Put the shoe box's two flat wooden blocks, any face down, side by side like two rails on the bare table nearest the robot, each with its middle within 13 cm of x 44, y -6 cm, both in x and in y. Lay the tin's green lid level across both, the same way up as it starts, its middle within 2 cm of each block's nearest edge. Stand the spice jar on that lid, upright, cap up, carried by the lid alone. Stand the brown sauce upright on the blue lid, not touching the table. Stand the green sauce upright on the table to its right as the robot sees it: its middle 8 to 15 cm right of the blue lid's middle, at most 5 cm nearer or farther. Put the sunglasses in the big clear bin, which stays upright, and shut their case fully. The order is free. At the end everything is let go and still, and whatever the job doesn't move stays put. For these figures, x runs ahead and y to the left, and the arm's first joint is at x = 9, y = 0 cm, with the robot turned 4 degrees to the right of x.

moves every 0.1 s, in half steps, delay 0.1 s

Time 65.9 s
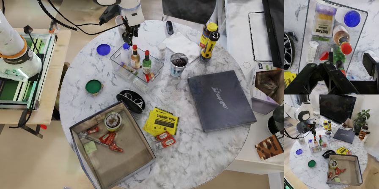C563 R491687419501600501543498590055e388560413

R514526500498504503500
R514528500
R516524499
R517520497
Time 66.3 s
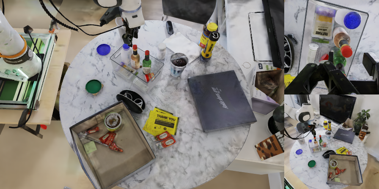C563 R491689420500600501544499590055e389561414

R518514495
R518510495
R517508497
R515508496
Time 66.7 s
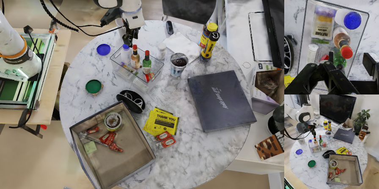C563 R491690420500600501544499590055e391561415

R513508495
R511508495
R505506496
hold
